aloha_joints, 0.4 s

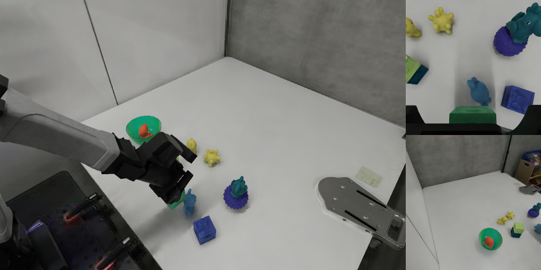R joints -17 105 52 -5 -7 -11, 366 -96 140, 54 -3 -84, -6 -100 0, 44. Camera 172 -414 721, 52 51 -69, 70 -71 0
[-0.291, 1.832, 0.916, -0.095, -0.125, -0.200, 0.60]

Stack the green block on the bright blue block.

[-0.438, 1.925, 1.057, -0.150, -0.102, -0.165, 0.00]
